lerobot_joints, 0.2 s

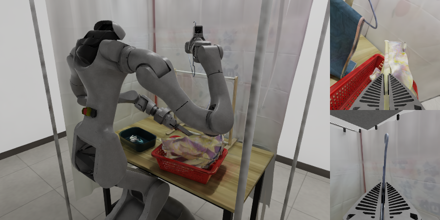R joints -55 -41 17 -149 91 -56 -18, 514 -52 643, 76 65 2, 65 -76 -2, 5. L joints 57 42 47 -121 -71 37 3, 380 -170 168, 25 -85 -46, -70 -48 52, 10. Camera -587 -772 734, 72 60 -34, 64 -77 0
{"right_j1.pos": -55.0, "right_j2.pos": -41.2, "right_j3.pos": 17.3, "right_j4.pos": -149.4, "right_j5.pos": 91.3, "right_j6.pos": -56.1, "right_j7.pos": -18.3, "right_grip.pos": 4, "left_j1.pos": 57.1, "left_j2.pos": 42.1, "left_j3.pos": 47.3, "left_j4.pos": -120.5, "left_j5.pos": -70.5, "left_j6.pos": 36.9, "left_j7.pos": 2.7, "left_grip.pos": 8}

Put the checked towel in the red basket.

{"right_j1.pos": -55.0, "right_j2.pos": -41.2, "right_j3.pos": 17.3, "right_j4.pos": -149.4, "right_j5.pos": 91.3, "right_j6.pos": -56.1, "right_j7.pos": -18.3, "right_grip.pos": 1, "left_j1.pos": 57.3, "left_j2.pos": 42.3, "left_j3.pos": 47.6, "left_j4.pos": -120.3, "left_j5.pos": -70.0, "left_j6.pos": 36.4, "left_j7.pos": 2.2, "left_grip.pos": 29}
